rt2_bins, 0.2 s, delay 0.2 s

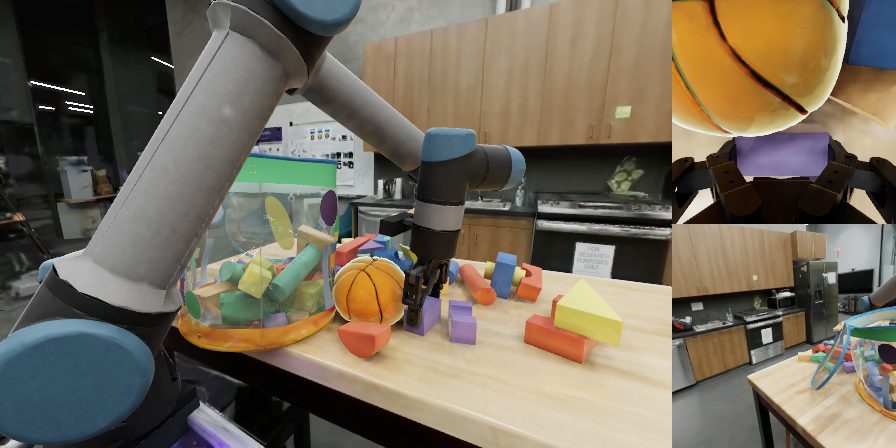R 363 302 25, -10 2 -99, 22 98 0, 70. Camera 455 -234 284, -42 89 -19, 90 43 -2

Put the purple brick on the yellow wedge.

0 128 128 129 128 128 128 169
